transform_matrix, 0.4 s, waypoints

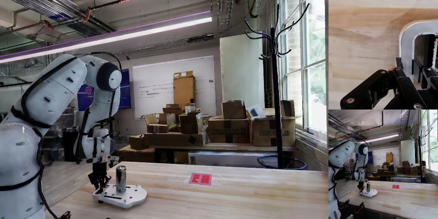R 451 113 36, -2 11 -99, 4 -99 -11, 20. Camera -313 -539 501, 95 31 -5, 30 -95 -7
matrix: 0.999 0.038 -0.019 0.451 0.040 -0.993 0.109 0.113 -0.015 -0.110 -0.994 0.036; gripper: 0.020

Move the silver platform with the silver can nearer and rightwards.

matrix: 1.000 0.018 -0.008 0.467 0.019 -0.996 0.083 0.108 -0.006 -0.083 -0.997 0.034; gripper: 0.000
